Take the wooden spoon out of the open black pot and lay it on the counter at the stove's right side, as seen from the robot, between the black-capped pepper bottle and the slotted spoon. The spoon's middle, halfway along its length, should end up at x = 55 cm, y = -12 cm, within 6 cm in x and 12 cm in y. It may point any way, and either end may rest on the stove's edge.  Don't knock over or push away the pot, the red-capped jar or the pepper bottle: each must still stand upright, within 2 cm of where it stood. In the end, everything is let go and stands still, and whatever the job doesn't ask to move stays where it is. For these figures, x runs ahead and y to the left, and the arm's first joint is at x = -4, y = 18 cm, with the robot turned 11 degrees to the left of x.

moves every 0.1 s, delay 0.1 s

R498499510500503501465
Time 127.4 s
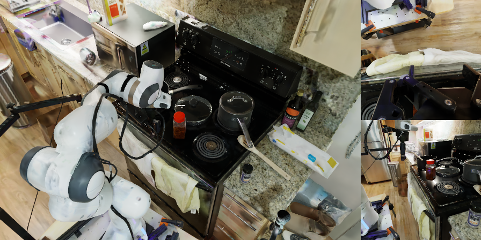C548 R458740443483598491430495571088e424654339

R496498520499506501465
R491495542499513502468
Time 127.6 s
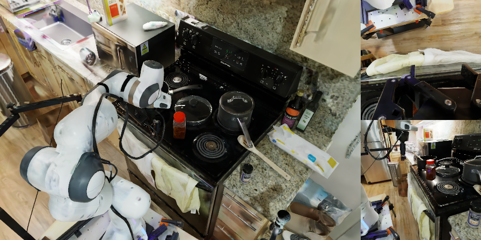C548 R458740444483598490431495572075e424653340

R486492562498519503478
R482490580497525505487
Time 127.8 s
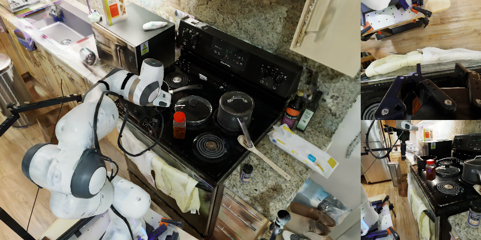C548 R456739448482598491435495576061e425652343

R481490591496528506500
R482490598496530507500
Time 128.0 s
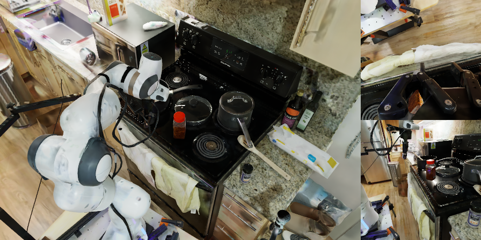C548 R452737461480598494448495585053e429650353

R482490601496530507500
R482490602496531507500
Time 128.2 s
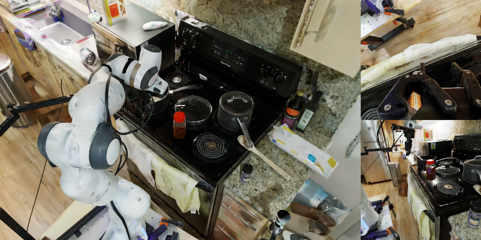C548 R450736470478597495457495590053e432649360

R481489602496531508500
R481488600496531508500
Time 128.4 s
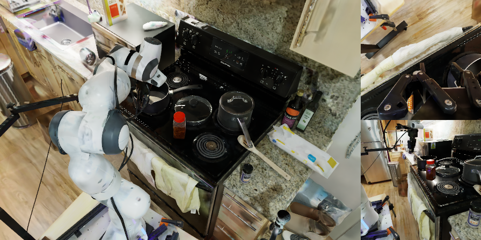C548 R448735484475597497471496596053e437648371

R481488599496530508500
R483489589497527507500
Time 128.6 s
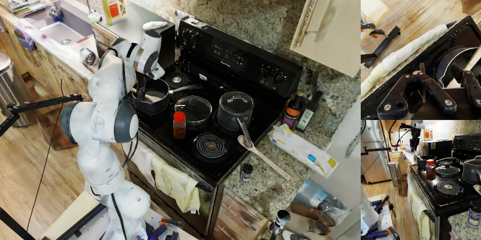C548 R445733497472596499486497599053e441650381

R485490580497524506500
R489493562497518504500
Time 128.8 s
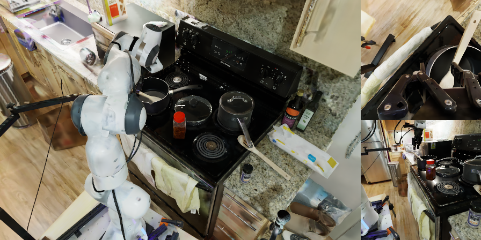C548 R442732509469595502500498600053e445652389

R493495547498514503500
R497496530498508501500
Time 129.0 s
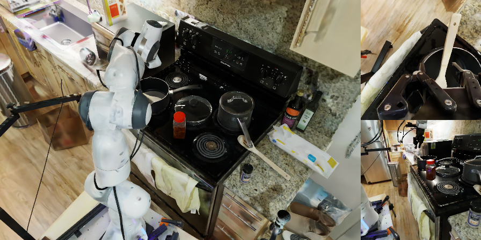C548 R439731519466594505510499599053e448655397

R500497517499505500500
R501497509499503499500
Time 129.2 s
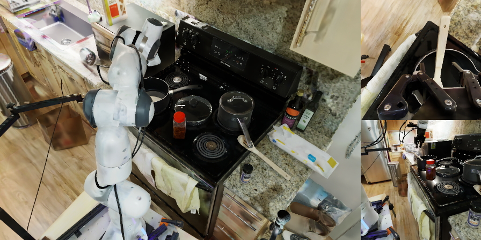C548 R439731522465594505512499599053e449656399

R500498504
R500498502
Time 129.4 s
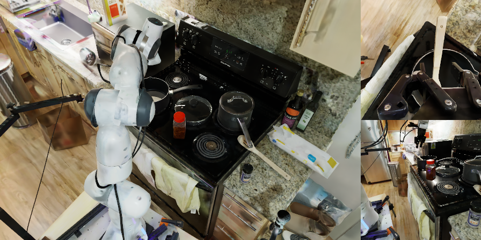C548 R439730523465593506513499599053e450657400

hold
hold
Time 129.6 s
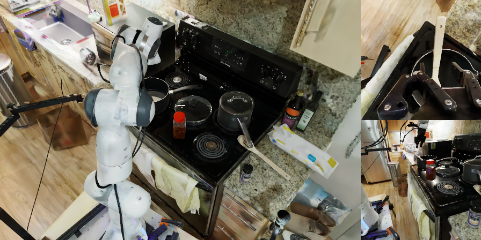C548 R439730524465594506514499599053e450657400

hold
hold
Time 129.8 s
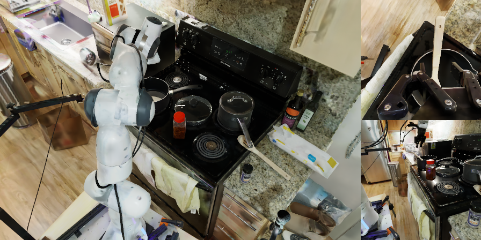C548 R439730524466594506515499599053e450657401

hold
hold
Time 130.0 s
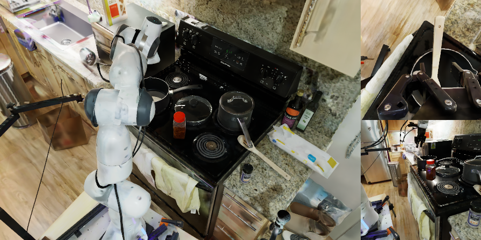C548 R439730524466594506515499599053e450657401

hold
hold
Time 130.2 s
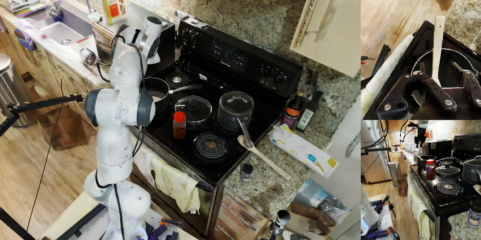C548 R439730524466594505515500599053e450657401

hold
hold
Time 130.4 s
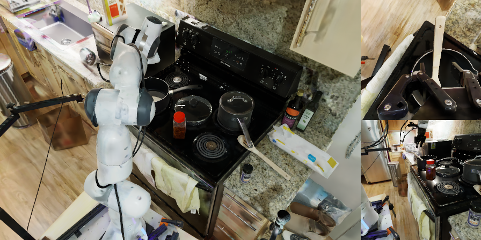C548 R439730524466594505515500599053e450657401

hold
R502511502500500503500
R504523505501500506500
R506542510502499511500
R508557515503499516500
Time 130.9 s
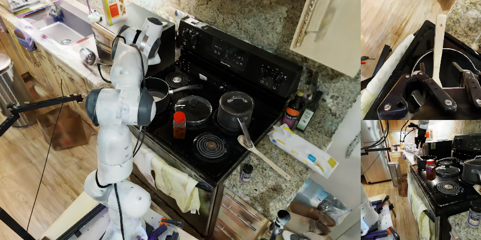C548 R440734524464593503514502599053e451658403

R508566517505499518500
R508569516506500518500
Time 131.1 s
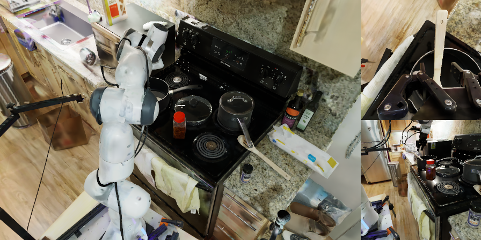C548 R441740525458591503514503599053e453660406

R505561513506500514500
R502551509506501511500
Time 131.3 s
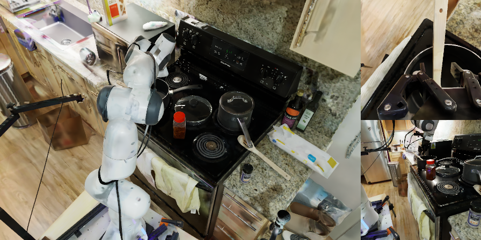C548 R442751527451587503513504599053e457663410

R500535507505501507500
R498523504505501505500
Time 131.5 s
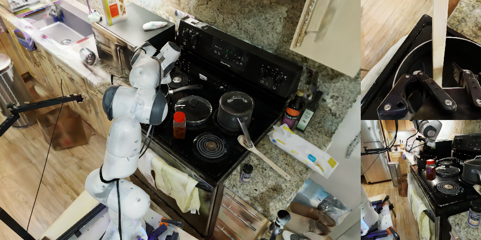C548 R443760528446584503513504599053e459666413

R499511503505501503500
R499504502505501502500
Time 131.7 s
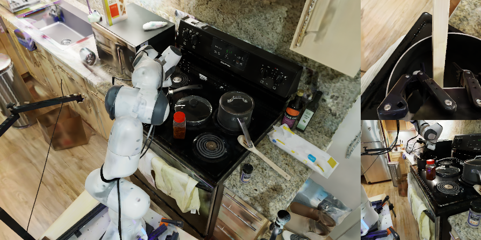C548 R442763529445583503512505599053e460668414

R500501502505502502500
R500500502505502502500
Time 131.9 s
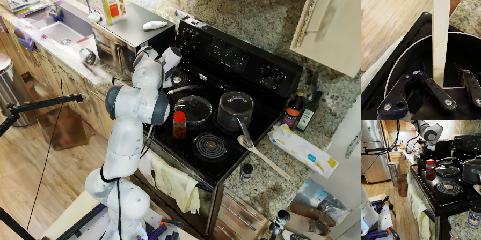C548 R442764529444583503512504599053e461668415

R500500502505502501500
R501501501505501501500
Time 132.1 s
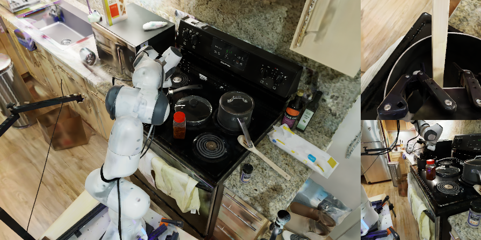C548 R442764530444583504513503599053e461668415

R501501499504501501500
R501500496
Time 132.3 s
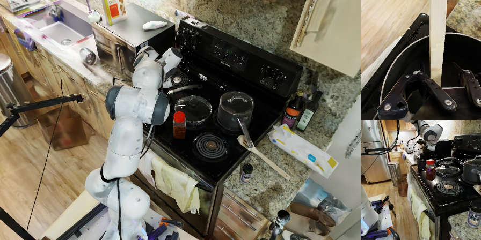C548 R442764530443582506513502599053e461668415

R500498496
R499497496
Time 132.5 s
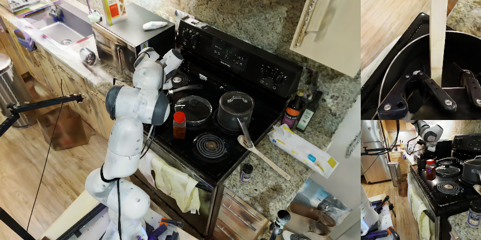C548 R443765530443582508513500599053e461668414

R499496498500500499460
R499498499500500500460
